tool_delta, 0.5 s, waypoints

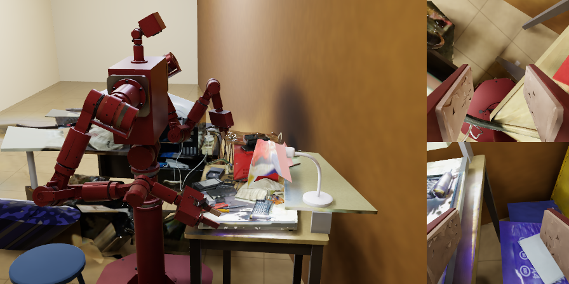R 10 789 1384, 88 47 -3, -12 16 -98, 57. L 63 769 2179, 23 97 0, 56 -13 -82, 35. Camera 890, 0 34 94, 100 0 0

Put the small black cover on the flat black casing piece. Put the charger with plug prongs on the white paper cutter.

R499391533535445411499 L414534479514515487498
